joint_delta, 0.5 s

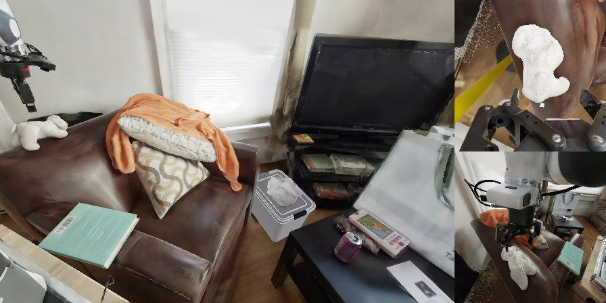R joints 24 21 30 -108 -5 131 -109, 384 518 491, -2 12 -99, -29 -95 -10, 89. Camera 36 -416 752, 80 30 -52, 38 -92 5

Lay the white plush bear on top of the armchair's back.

done
